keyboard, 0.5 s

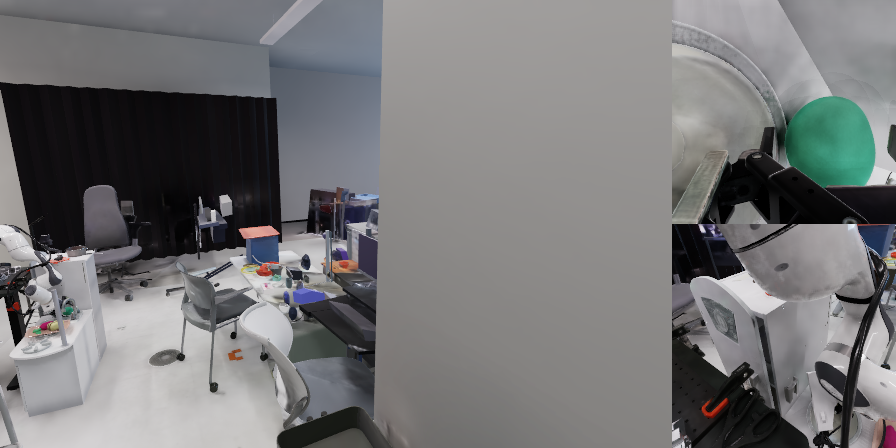R -1908 1137 2277, 4 75 66, 24 -65 72, 81. Camera 790, 0 22 98, 100 0 0

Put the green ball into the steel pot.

> f1 x1
